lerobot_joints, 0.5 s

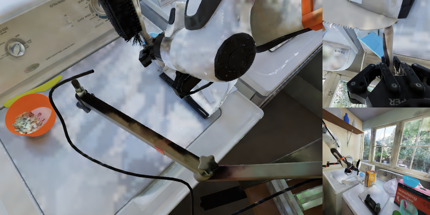R joints 83 27 -38 -119 -103 164 121, 473 -480 92, 19 -76 -62, 89 40 -22, 23. Camera 566 -62 533, -13 -44 -89, -96 28 0
{"j1.pos": 83.2, "j2.pos": 26.6, "j3.pos": -38.1, "j4.pos": -119.4, "j5.pos": -103.3, "j6.pos": 164.4, "j7.pos": 121.1, "grip.pos": 28}

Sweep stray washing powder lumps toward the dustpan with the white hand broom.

{"j1.pos": 83.6, "j2.pos": 26.9, "j3.pos": -37.7, "j4.pos": -119.0, "j5.pos": -101.1, "j6.pos": 164.1, "j7.pos": 119.6, "grip.pos": 0}
